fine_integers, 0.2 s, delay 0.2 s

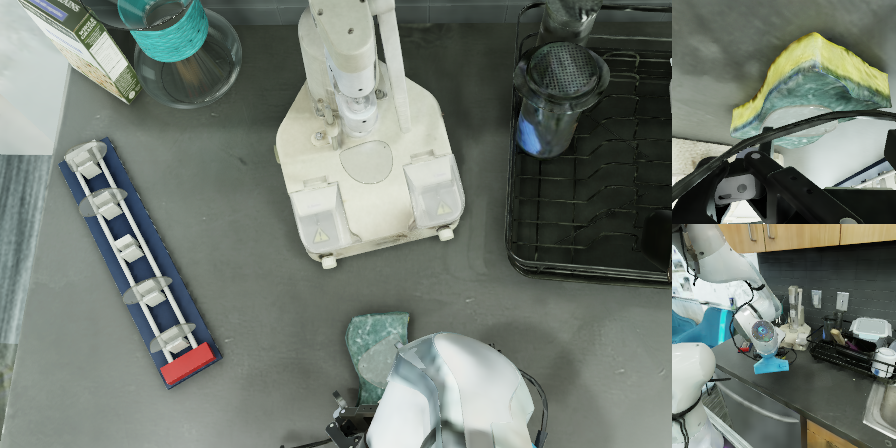R 428 42 40, 51 43 -75, -63 78 2, 82. Camera 323 -10 888, 31 11 -95, 3 -99 -10
42801,4175,4029,-8059,23042,3364,8206

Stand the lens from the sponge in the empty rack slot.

44267,2992,3387,-7859,23041,2994,8243
